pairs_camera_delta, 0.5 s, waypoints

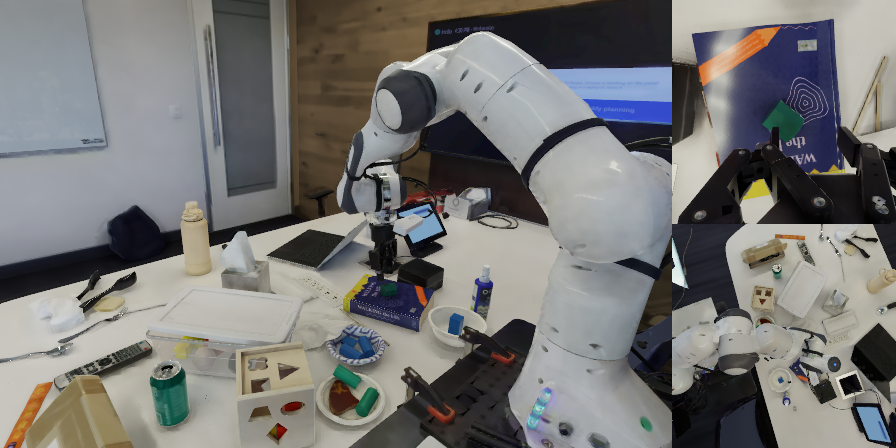R 149 153 1165, 10 97 24, -55 25 -80, 61. Camera 661, 2 -94 -34

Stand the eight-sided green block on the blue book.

position x=-3 y=+3 z=+12 rotation rx=-4.5 ry=-15.3 rz=-21.3 grip=-1
